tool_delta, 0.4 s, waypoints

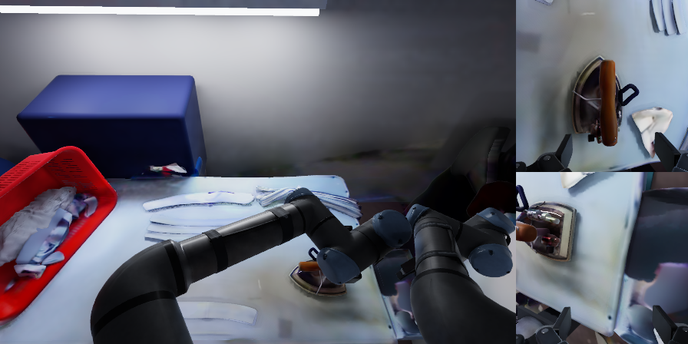R 491 857 370, -42 91 -9, 89 42 18, 87. L 256 773 389, -9 96 26, -2 -27 96, 88. Camera 998, 1 72 70, 100 -2 0

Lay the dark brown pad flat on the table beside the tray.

done
